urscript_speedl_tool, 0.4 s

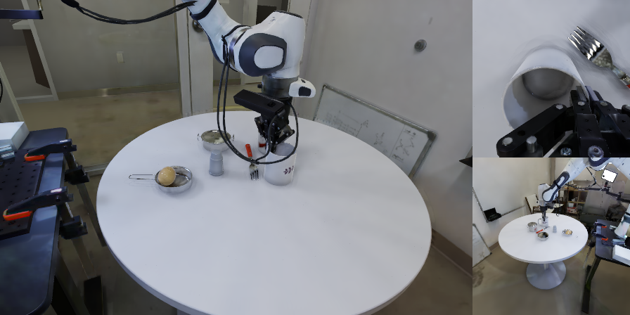R 115 377 655, -1 100 -1, -68 0 73, 5. Camera 455, 2 53 85, 100 -4 0

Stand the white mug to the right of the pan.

speedl(in_tool([0.013, 0.001, -0.052, 0.01, 0.00, 0.01]), a=5)
rq_move(255)
